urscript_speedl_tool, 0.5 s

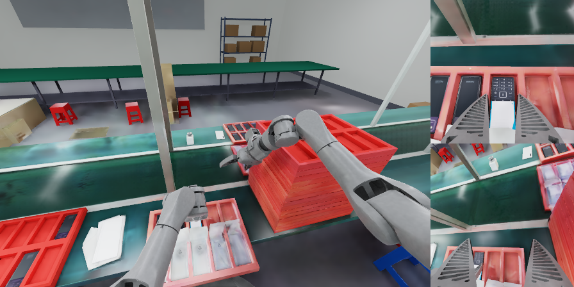R 93 541 618, -38 82 43, 93 31 21, 120. L -89 759 504, -9 90 43, 98 0 20, 58. Base. Camera 806, 1 55 83, 100 -1 0

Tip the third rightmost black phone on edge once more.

speedl(in_tool([0.000, 0.000, 0.000, 0.00, 0.00, 0.00]), a=5) # right
rq_move(0) # right
speedl(in_tool([0.019, -0.006, -0.034, 0.01, 0.01, 0.01]), a=5) # left
rq_move(134) # left
set_base([0.000, 0.000, 0.000])
